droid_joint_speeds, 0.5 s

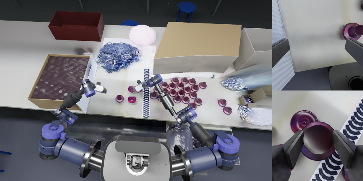R joints 147 -93 -111 -63 17 86 5, 615 18 126, 42 28 -86, 56 -83 0, 43. L joints 45 64 -58 -113 -38 116 -48, 506 334 207, 34 -7 -94, -20 -98 -1, 89. Camera -103 4 1314, 50 2 -87, 6 -100 1

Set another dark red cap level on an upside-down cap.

[0.18, -0.20, -0.05, 0.54, -0.05, -0.34, 0.03, 0.57, 0.00, 0.00, 0.00, 0.00, 0.00, 0.00, 0.00, 0.00]
